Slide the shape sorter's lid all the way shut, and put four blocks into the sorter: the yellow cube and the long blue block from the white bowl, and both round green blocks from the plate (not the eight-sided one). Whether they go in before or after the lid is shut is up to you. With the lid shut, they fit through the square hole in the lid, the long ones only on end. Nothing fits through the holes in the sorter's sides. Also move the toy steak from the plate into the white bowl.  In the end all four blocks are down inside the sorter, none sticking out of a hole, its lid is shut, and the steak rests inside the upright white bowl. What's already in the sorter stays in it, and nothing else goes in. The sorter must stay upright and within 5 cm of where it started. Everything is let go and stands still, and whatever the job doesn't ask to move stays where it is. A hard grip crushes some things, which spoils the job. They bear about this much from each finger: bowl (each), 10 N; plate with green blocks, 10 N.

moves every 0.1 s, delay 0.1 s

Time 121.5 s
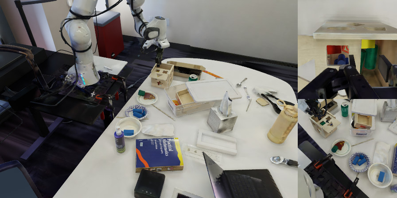C541 R518708583500600500532500595037e451555552

R478487455500496500500
R478490454500496500500
R479492454500496500500
R480493456500496499500
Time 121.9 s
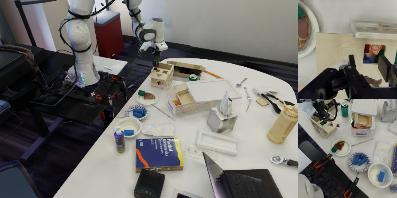C541 R513707571499600500529500596037e448551546

R480493457500495499507
R480494457500495499507
R480494457500495500505
R481495456500495500500
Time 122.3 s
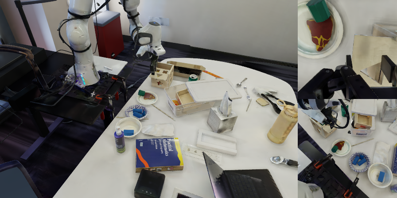C541 R507707555499600500525500597045e446548540

R481495456500495499500
R482496457500494499500
R481496457500494499500
R482497457500494499500
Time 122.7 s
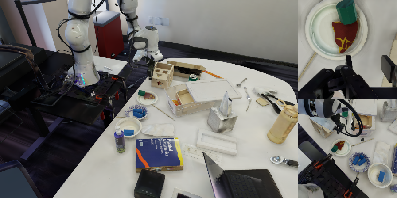C541 R502708541499600500520500598045e445547534

R482497458500494499500
R483498457500494499500
R483498457499494499500
R484498459499494499500
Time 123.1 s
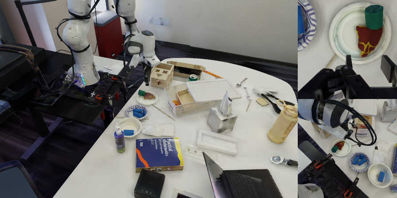C541 R497710527499600500515500599045e444546527

R484499459499494500500
R484499457500494500500
R485500457500494499500
R485501456500493499500
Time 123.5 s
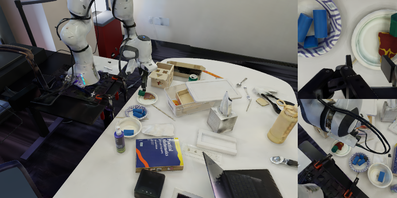C541 R492711515499600500511500599045e444546521

R484502457499493499500
R485504458499493500500
R485506458500494500500
R485508456500494500500
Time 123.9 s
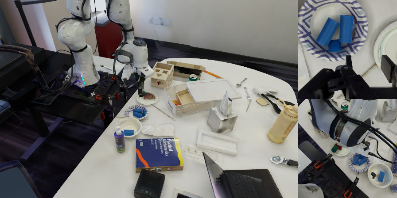C541 R487712501500600500505500600045e442547513

R486509455500494500500
R487510456500494500500
R489511456500494500500
R491511456499494499500
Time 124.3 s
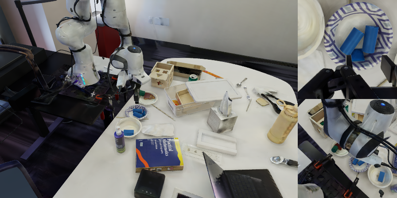C541 R481713488499600500500500600045e440548505

R491512455499494499500
R490513454500494500500
R489514454500495500500
R489515453500495500500
